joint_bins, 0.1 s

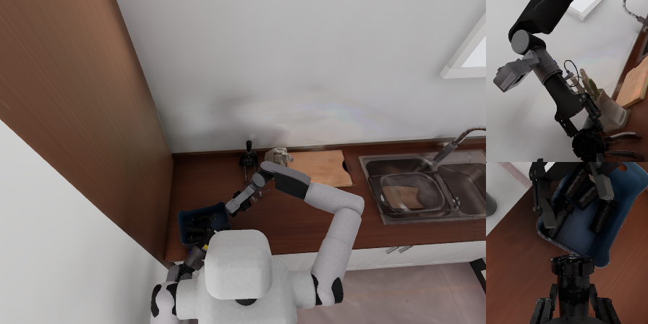R joints 88 35 -92 -96 19 16 66, 399 5 194, -1 39 -92, 76 60 25, 42. L joints 41 11 1 -118 49 -41 1, 322 86 213, 77 -60 19, -22 -54 -81, 70. Camera -112 15 1281, 57 -4 -82, -7 -100 0

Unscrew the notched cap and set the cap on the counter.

129 129 127 126 126 127 128 0 127 128 129 128 132 129 128 255
